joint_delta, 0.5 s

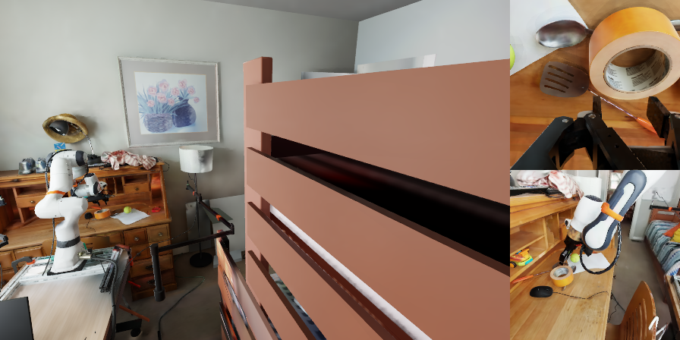R joints 4 27 -5 -124 -1 178 -4, 672 -16 122, 44 -4 -90, -6 100 -7, 50. Camera -1668 -699 1016, 92 -27 -28, -28 -96 0

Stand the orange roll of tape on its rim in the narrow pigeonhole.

R456521523529490434451501
